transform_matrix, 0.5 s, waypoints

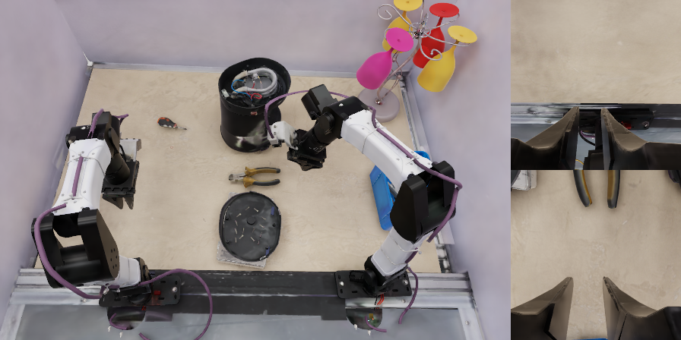R 307 -129 130, 3 38 -92, 100 -6 1, 30. L 202 338 118, -1 0 -100, -1 -100 0, 20. Camera -146 61 956, 46 -6 -88, -4 -100 5
right matrix: 0.050 0.998 0.034 0.307 0.923 -0.059 0.380 -0.129 0.381 0.013 -0.925 0.130; gripper: 0.030
left matrix: 1.000 -0.015 -0.006 0.202 -0.015 -1.000 -0.004 0.338 -0.006 0.004 -1.000 0.118; gripper: 0.020

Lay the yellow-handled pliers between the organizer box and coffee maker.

right matrix: 0.029 0.999 0.037 0.303 0.913 -0.042 0.405 -0.128 0.406 0.022 -0.914 0.140
left matrix: 1.000 -0.015 -0.006 0.202 -0.015 -1.000 -0.004 0.338 -0.005 0.004 -1.000 0.118
